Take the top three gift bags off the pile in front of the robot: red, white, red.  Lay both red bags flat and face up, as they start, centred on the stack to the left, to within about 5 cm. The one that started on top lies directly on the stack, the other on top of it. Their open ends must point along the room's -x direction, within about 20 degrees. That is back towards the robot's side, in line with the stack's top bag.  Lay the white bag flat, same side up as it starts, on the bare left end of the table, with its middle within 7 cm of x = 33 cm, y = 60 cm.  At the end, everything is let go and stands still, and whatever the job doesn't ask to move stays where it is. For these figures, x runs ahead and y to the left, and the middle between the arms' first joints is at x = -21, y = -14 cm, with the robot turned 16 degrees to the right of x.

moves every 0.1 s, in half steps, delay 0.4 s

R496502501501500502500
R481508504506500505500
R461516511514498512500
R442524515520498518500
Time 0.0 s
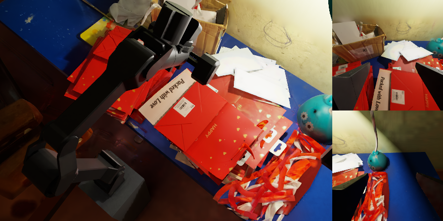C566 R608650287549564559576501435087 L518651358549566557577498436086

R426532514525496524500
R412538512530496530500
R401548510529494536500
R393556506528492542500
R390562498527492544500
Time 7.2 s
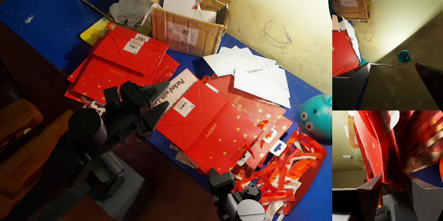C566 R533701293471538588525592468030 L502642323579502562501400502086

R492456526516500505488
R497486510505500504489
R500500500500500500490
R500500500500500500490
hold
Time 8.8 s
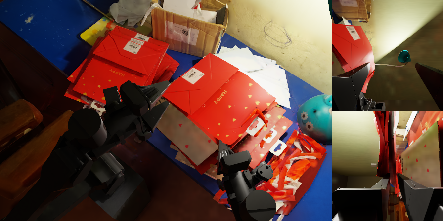C566 R535669307478510597509599492011 L502642323579502562501400501086

R513408545506514508490
R509448526509508461490
R501484509511502413490
R500506500508500385490
R500500500509500387490
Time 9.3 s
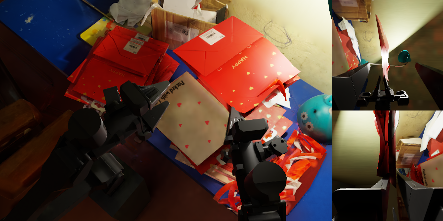C566 R539647319490504599501600496011 L502642323579502562501400502086

R498500501510498389490
R498500501510498389490
R500500500510500389490
R500500500510500389490
R498500501510500389490
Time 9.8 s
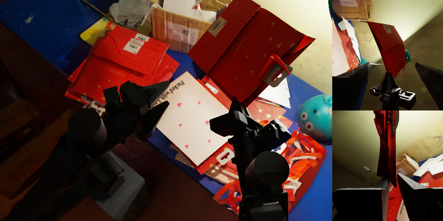C566 R540643321492502600570571504011 L502642323579502562501400502086

R500500500510500389490
R500500500510500389490
R500500500510500389490
R499500498510500389490
R499500498510500389490
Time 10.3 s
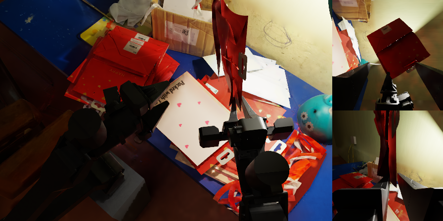C566 R539643321491502600598482509011 L502642323579502562501400501086

R500500500510500389490
R500500500510500389490
R500500500506500434490
R498502501501500477490
hold
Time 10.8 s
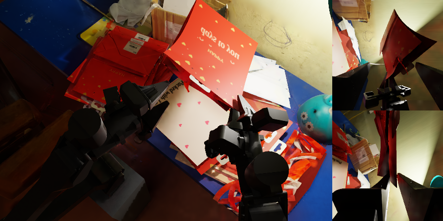C566 R540643321491502600539408506011 L502642323579502562501400501086

hold
hold
hold
hold
L507502507500500500460
